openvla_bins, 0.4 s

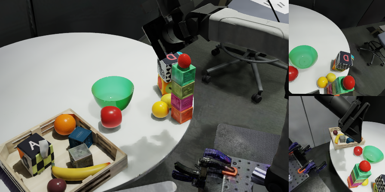R 77 -134 982, -19 -10 98, 86 -51 11, 68. Camera 822, 0 -79 -62

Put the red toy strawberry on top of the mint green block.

done
